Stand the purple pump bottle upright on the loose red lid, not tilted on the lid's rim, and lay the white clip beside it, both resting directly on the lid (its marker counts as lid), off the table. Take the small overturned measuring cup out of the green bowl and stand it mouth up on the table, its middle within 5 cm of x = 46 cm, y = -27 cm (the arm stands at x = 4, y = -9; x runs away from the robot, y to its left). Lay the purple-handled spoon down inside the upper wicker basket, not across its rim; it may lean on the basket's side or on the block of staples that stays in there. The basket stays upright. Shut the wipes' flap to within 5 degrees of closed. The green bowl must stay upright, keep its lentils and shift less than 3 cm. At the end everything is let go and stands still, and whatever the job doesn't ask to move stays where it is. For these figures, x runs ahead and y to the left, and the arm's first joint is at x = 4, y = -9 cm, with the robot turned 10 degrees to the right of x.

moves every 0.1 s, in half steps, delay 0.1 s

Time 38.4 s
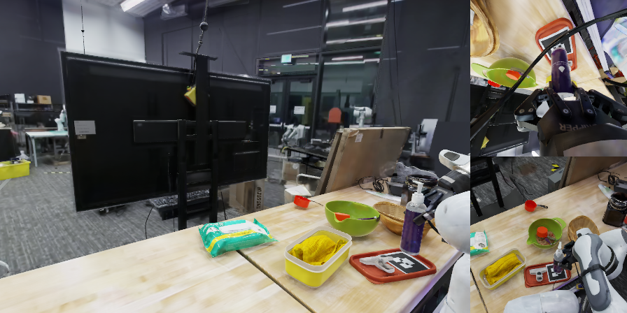C511 R631571409434575512482500402047e656497285

R498496502
R498496502
R498498502
R498498502
R498498502
R498498502
hold
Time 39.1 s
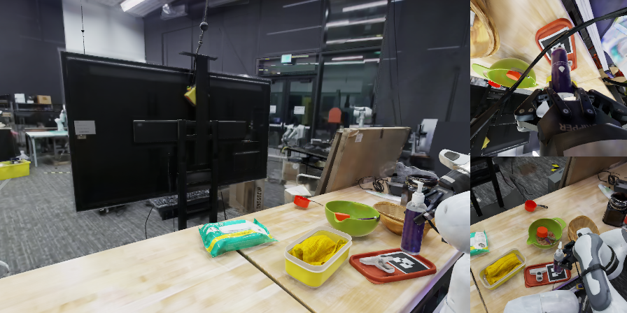C511 R631571409434575512482500402047e656497286

hold
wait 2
R498514500
R498532502
R496548502
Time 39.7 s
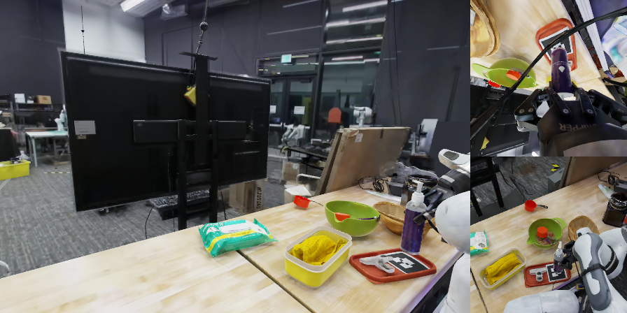C511 R631571409435575511482500402047e657497286

R494560504
R494558506
R494552506
R496538504
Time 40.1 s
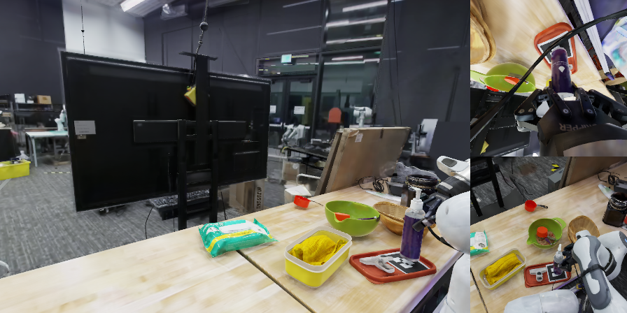C511 R631577409435575511482498402047e658496287

R498528504
R498520504506498500490
R498516504506498500490
R498516504506498502490
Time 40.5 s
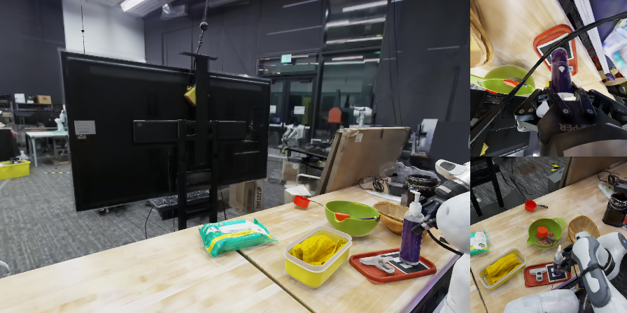C511 R631579409435575510482498402047e659496288

R498516504506498502490
R498514502506500502540
R498510502504500500540
R498504500502500500540
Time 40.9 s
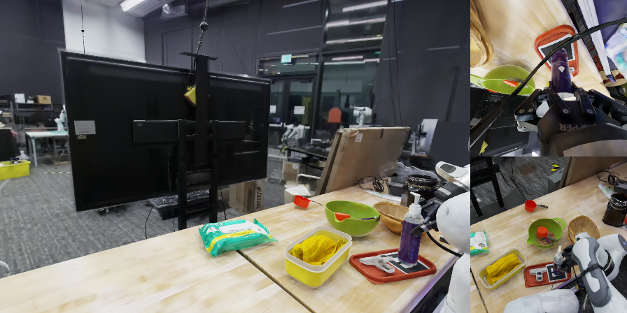C511 R630581410434575512482500402055e659495289

R500502498500500500535
R500502498500500500526
R500502498500500500516
R500502498500500500507
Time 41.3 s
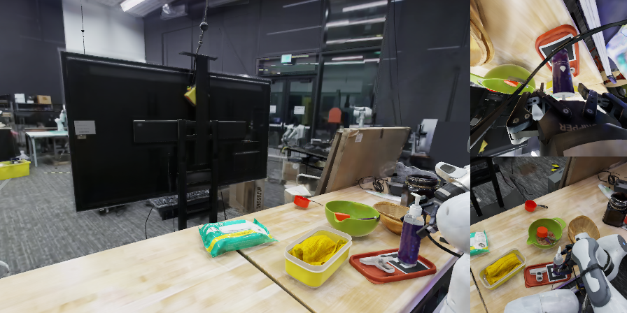C511 R630581410434575512483501402090e659495289

hold
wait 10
R512484497
R524470496
R549442492
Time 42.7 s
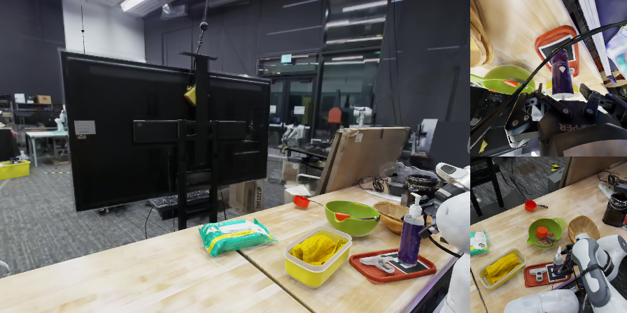C511 R631581410435575513482501402090e658495288

R569414485
R579404496498502502500
R582402506
R579424538498506500500
